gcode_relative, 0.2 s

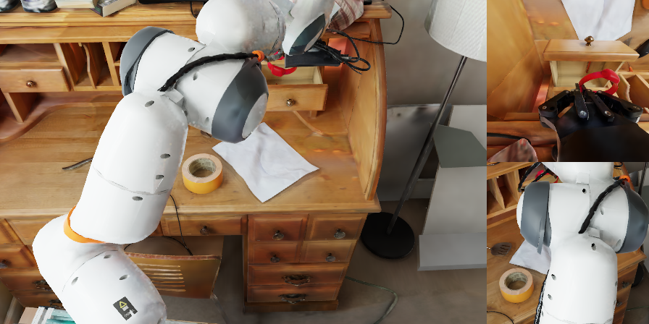R 745 -307 285, 47 5 -88, -12 99 0, 5. Camera -277 -248 957, 68 6 -73, 9 -100 0

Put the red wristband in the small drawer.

G91 G1 X-0.1 Y1.0 Z0.5 A0.0 B0.0 C0.2 S0.1
